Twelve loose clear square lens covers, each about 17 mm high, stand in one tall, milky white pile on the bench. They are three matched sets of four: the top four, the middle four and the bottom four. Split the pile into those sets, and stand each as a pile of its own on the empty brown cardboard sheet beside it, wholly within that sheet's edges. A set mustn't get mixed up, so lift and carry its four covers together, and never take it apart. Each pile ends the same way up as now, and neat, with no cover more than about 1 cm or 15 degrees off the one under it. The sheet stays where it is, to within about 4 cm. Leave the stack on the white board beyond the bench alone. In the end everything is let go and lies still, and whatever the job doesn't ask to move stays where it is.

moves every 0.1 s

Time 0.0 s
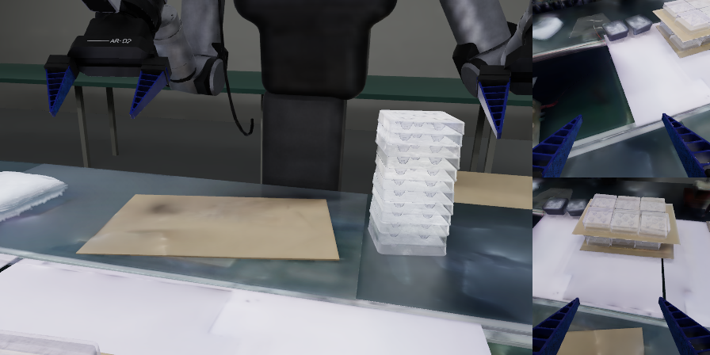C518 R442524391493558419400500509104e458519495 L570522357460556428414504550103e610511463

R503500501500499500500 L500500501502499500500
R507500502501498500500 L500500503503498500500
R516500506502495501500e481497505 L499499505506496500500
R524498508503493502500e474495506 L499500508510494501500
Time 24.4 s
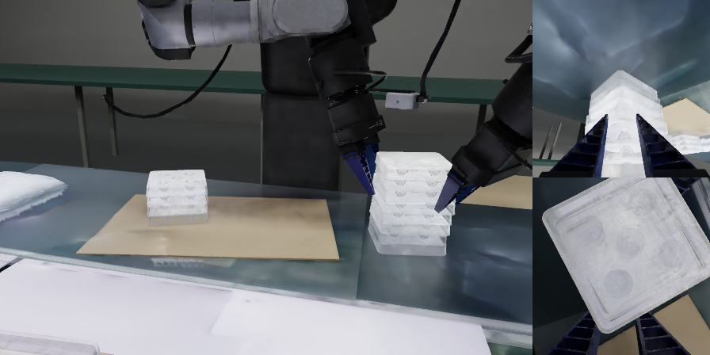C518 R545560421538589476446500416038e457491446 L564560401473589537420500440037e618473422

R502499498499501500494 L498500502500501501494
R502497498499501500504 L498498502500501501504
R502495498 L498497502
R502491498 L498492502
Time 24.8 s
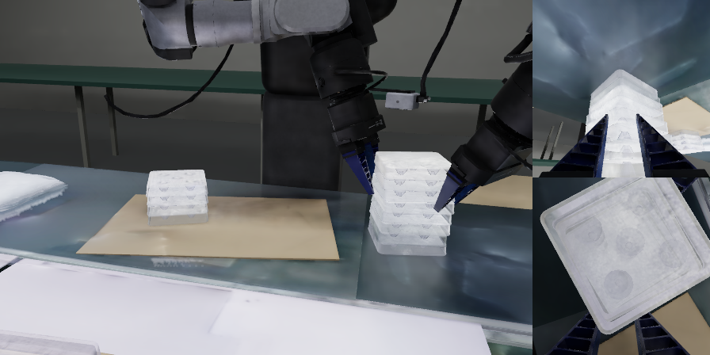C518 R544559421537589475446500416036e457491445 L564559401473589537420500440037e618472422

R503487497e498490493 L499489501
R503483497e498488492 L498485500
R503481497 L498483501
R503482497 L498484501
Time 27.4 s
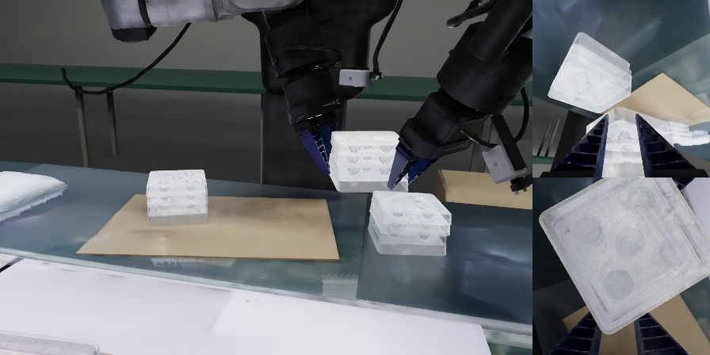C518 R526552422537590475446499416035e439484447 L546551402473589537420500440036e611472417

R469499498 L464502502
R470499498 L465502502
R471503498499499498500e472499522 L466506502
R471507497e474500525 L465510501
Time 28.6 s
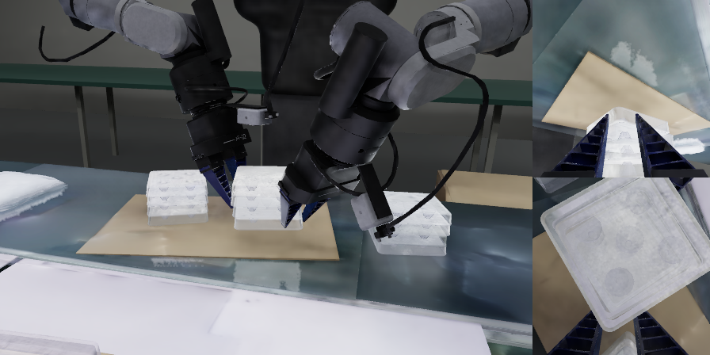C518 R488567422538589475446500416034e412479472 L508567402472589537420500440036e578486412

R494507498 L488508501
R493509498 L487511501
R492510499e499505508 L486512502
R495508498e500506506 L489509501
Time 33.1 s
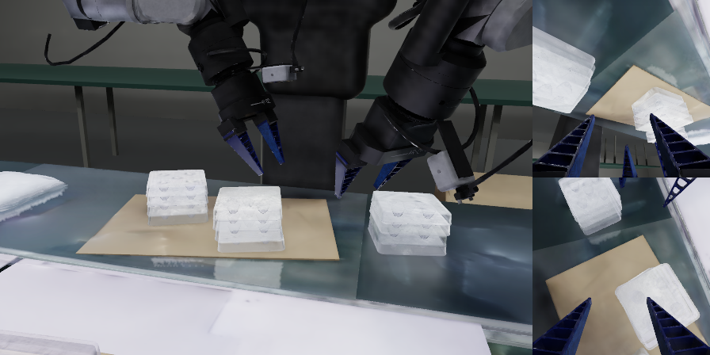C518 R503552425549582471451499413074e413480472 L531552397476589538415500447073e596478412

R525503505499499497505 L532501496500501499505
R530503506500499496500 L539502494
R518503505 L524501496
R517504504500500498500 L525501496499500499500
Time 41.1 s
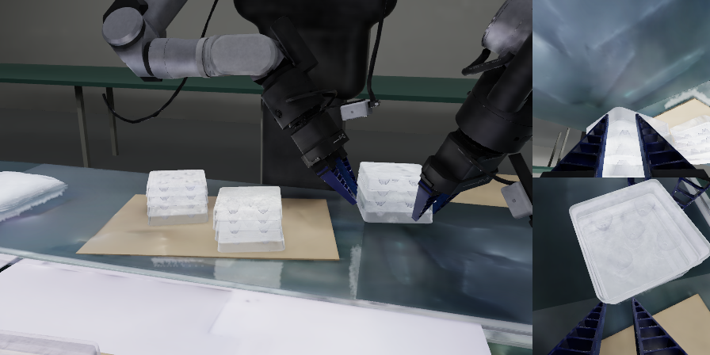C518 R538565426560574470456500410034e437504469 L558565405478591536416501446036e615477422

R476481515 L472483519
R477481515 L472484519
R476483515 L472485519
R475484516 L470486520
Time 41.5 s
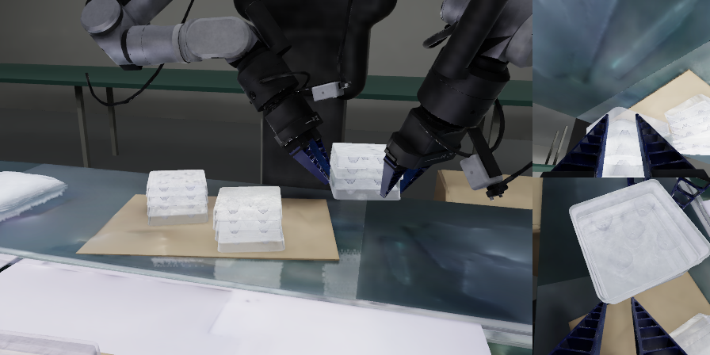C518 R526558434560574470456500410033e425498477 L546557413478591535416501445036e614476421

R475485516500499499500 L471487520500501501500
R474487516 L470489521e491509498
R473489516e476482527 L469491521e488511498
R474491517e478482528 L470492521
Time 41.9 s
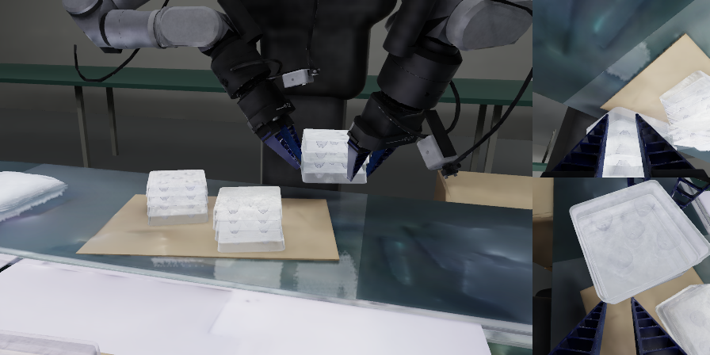C518 R514554441561574471457501410033e414490486 L534554420478591535417501445036e609479419

R475494516 L470495521500501502500
R473498517 L469498522
R478499514 L474499519
R483503511 L478503516
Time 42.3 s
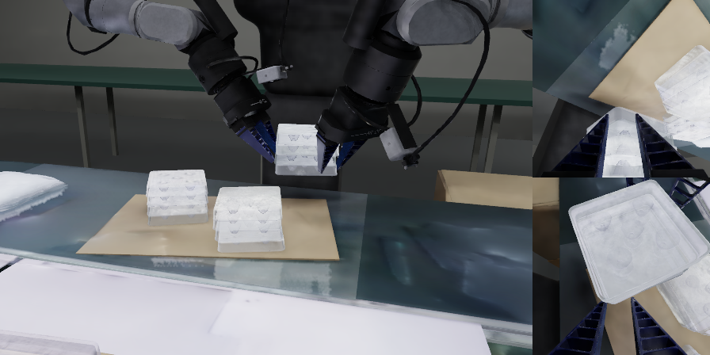C518 R504554448561574471457501410033e406481495 L524553427477591534417500445035e603483418

R484507511499499499500 L479508515
R490513507 L485513511
R497516502 L492516506
R501518500 L496519504
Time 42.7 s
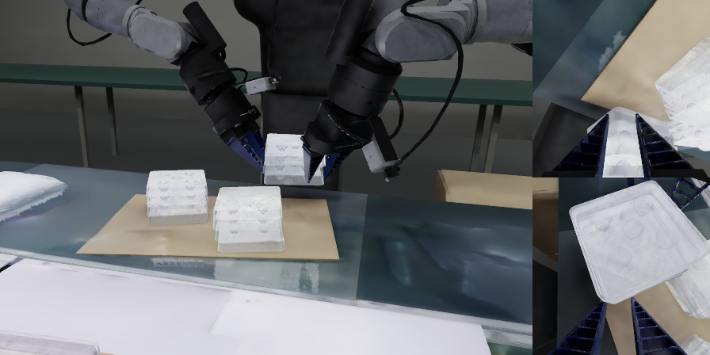C518 R499560451561574471457500410033e405478499 L520559430477591535416500445035e600487418

R502519499 L497520504
R502519499 L497520503
R502518499 L497519503
R502510499 L497511504e497510506
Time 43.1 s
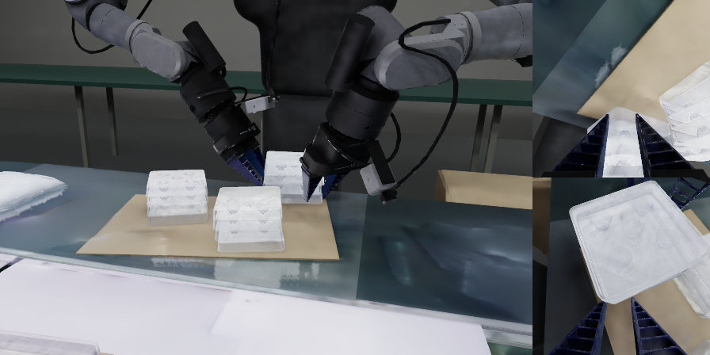C518 R499568451561574471457500410033e407483499 L519567430477591535416500445035e598490420

R502508499 L497509504e497510506
R503510499 L497511503
R503510499 L498511503
R503505499 L498506503
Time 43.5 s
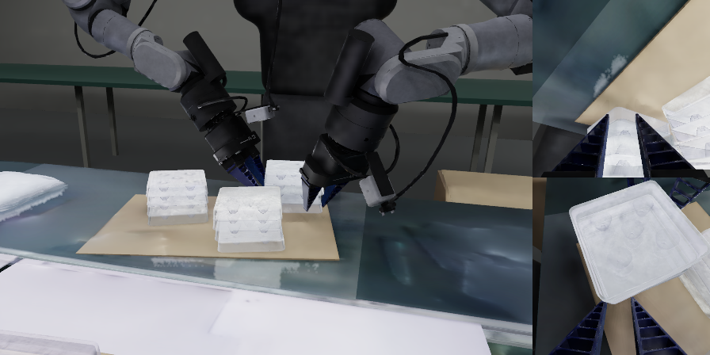C518 R499572451561574471457500410033e408485499 L520572430477591535416500445035e597493422

R502504499 L497505503
R502505499 L497506503
R502505499 L497506503
R502504499 L497505503
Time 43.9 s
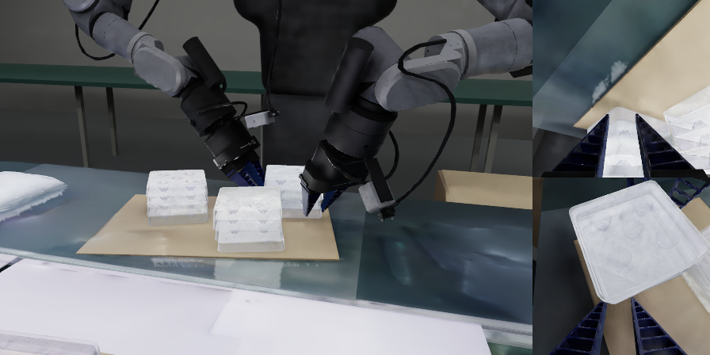C518 R499575451561574471457500410033e409486499 L519574430477591535416500445035e597494422

R503503499 L497504503
R503503499 L498504503
R503503499 L497504503
R502501499 L497502503
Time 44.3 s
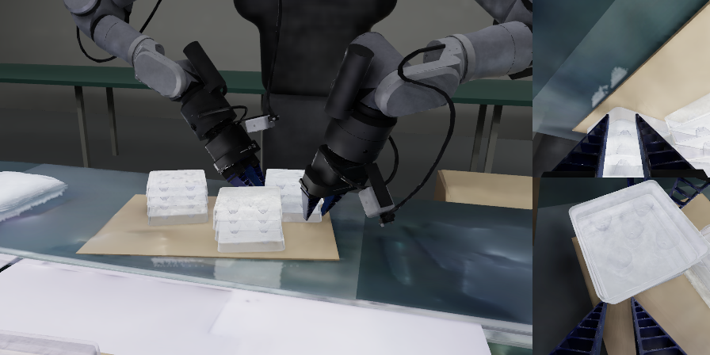C518 R499576451561574471457500410033e410487499 L520576430477591535416500445035e597494422

R502499499 L497500503
R502499499 L497500503
R502499499 L497500503
R502499499 L497500503
R502499499 L497500503
R502499499 L497500503
R502499499 L497500503
R502499499 L497500503
R502499499 L497500503
R502499499 L497500503
R502499499 L497500503
R502499499 L497500503
R502499500500500500514 L498500503501500501508
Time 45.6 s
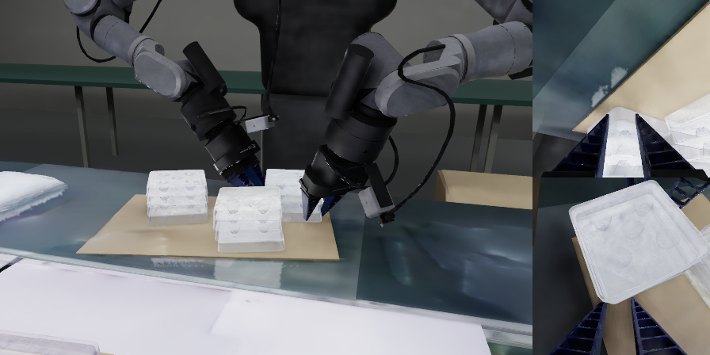C518 R499576451561574471457500410036e410487499 L519576430477591535416500445035e596494422

R501499501 L498500502
R499498502500500500496 L500499499500500500514
R497498505500500500491 L502498497
R496497505500500500504 L504497495
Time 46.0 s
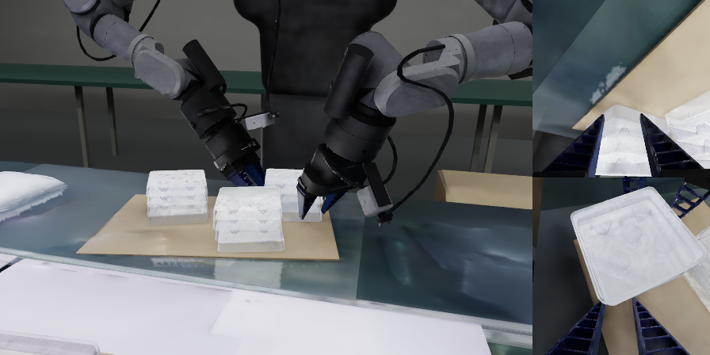C518 R500575451562573471457500409038e409486500 L519575431477590536416500445047e597494422

R495497504501500500506 L505496495500499500495
R492491504501500501521 L504487494500500500512
R490485506501500501518 L505480493500500500514
R492477505501500500524 L503474492499500500523
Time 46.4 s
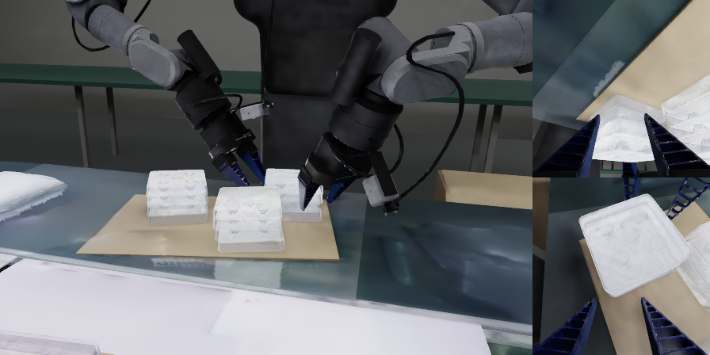C518 R497571452562573471457500410059e407482501 L520570429476590536417500445058e598492421

R495473503500500500516 L503471495499500499516
R498479501500500501512 L501477496499500500512
R499487501500500501505 L502486497499500500505
R498495501 L503494498
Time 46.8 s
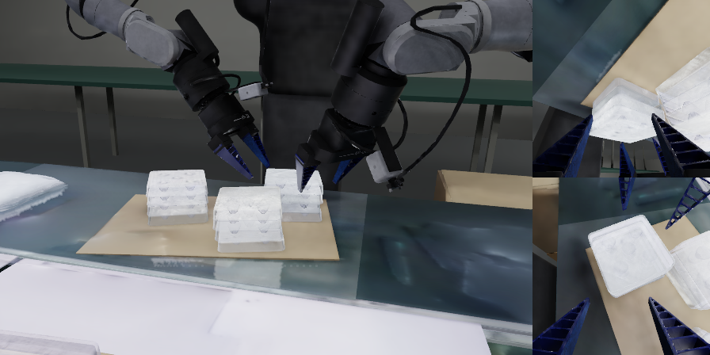C518 R497562452562573471457500409078e404476501 L521561429476590536417500445077e600488419

R497500502 L501498497
R498502502 L502500497
R498502502 L502500497
R498502502 L502500497
R498502502 L502500497
R498502502 L502501498
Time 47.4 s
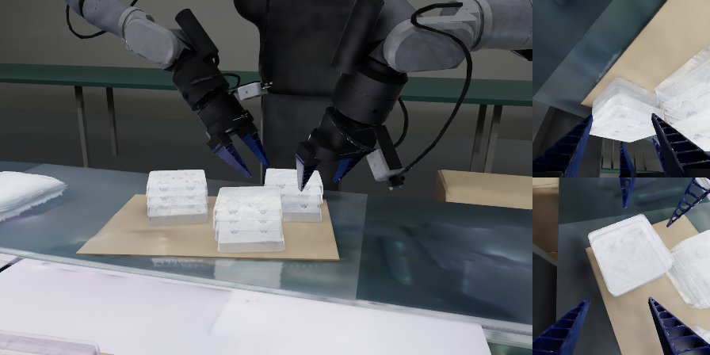C518 R496562453562573471457500410078e404475501 L521561428476590536417500445077e600488419

hold
hold
hold
hold
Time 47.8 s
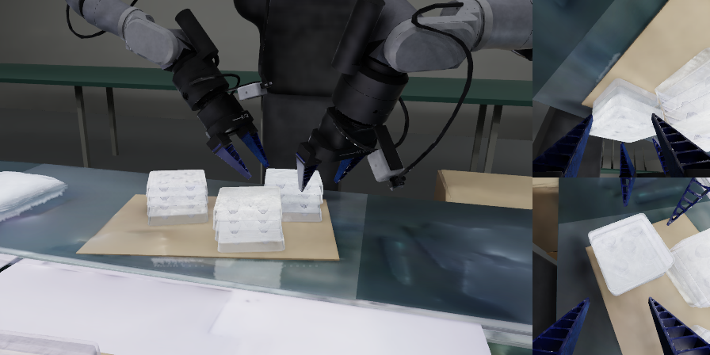C518 R496562453562573471457500410078e404475501 L521561428476590536417500445077e600488419

hold
hold
hold
hold
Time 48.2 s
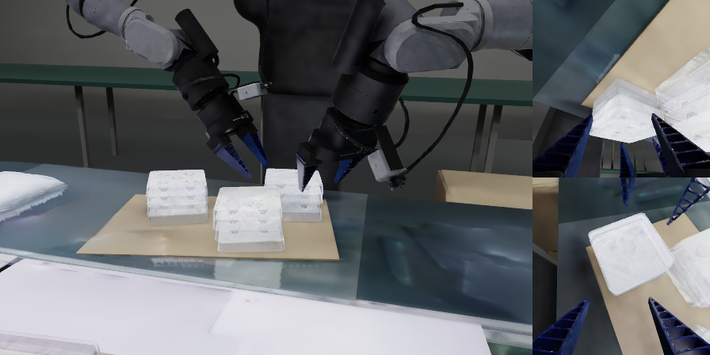C518 R496562453562573471457500410078e404475501 L521561428477591535417500445077e600488419

hold
hold
hold
hold
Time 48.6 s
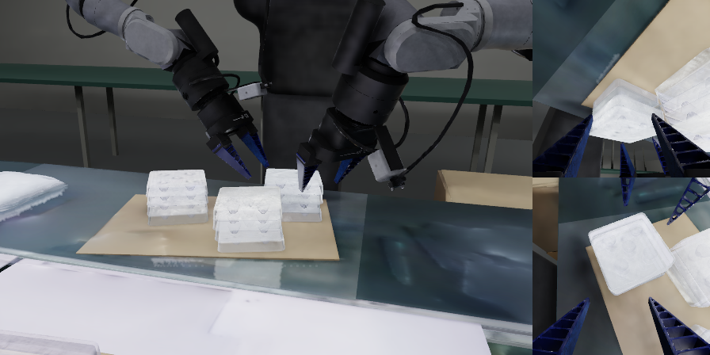C518 R496562453562573471457500410078e404475501 L521561428477591535417500445077e600488419

done
